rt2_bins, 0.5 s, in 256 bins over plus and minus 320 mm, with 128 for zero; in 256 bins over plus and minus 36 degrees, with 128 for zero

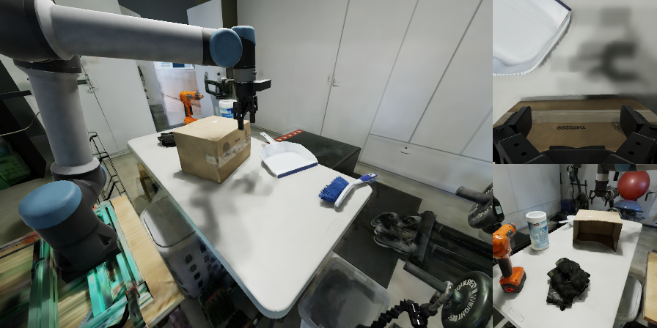R 596 -120 216, 1 -4 -100, -95 -30 0, 85. Camera 138 -602 447, 58 62 -53, 72 -69 -2

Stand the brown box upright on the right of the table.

0 127 133 138 73 112 130 0
